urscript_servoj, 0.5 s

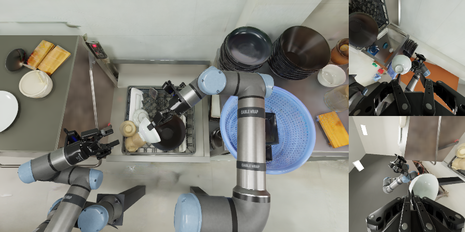R joints 86 -77 72 -21 -43 -72, 384 12 597, -56 77 -30, 20 -23 -95, 5. L joints 82 -111 140 -199 -145 -113, 343 152 592, 44 -89 -10, 51 15 85, 61. Camera 229 -89 1268, 29 1 -96, 2 -100 -1
servoj([1.4984, -1.3515, 1.2589, -0.3608, -0.7576, -1.2595]) # right
rq_move(240) # right
servoj([1.4248, -1.9359, 2.4446, -3.4710, -2.5345, -1.9774]) # left
rq_move(77) # left

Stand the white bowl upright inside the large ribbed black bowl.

servoj([1.7175, -1.5977, 1.6048, -1.2971, -1.1563, -0.8336]) # right
rq_move(255) # right
servoj([1.4523, -1.9291, 2.4357, -3.4587, -2.5611, -1.9681]) # left
